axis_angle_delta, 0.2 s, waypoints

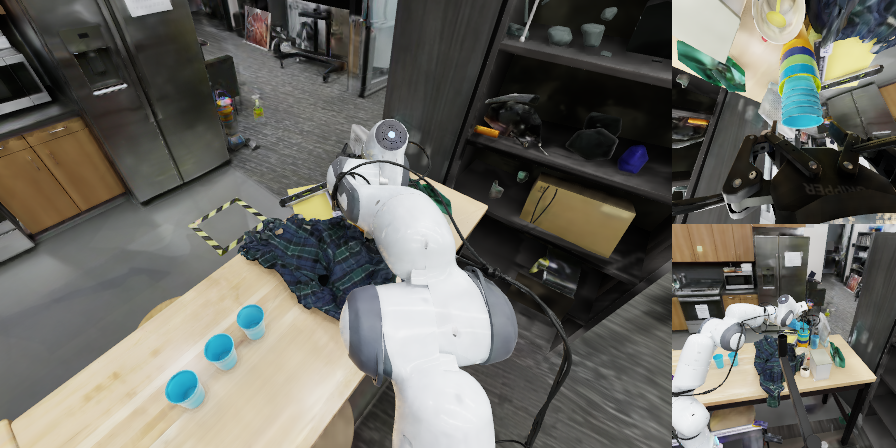R 536 -684 315, 43 -54 -73, 78 62 0, 88. Camera 142 37 904, 40 -56 -73, -80 -59 1

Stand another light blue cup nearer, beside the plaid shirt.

position: 0.7 -0.8 -0.8; rotation: -0.75 -0.64 0.19 1.5; gripper: 8.8
